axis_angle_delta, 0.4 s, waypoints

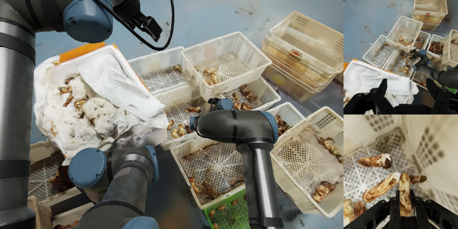R 703 131 57, 15 27 -95, 59 -80 -13, 26. L 378 291 857, 48 0 -88, -2 -100 -1, 88. Camera 0 -84 1250, 42 31 -85, 59 -80 0

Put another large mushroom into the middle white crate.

right position: 0.2 0.4 -1.2; rotation: 0.90 0.43 -0.10 0.1; gripper: 2.6
left position: 0.0 0.0 0.0; gripper: 8.8
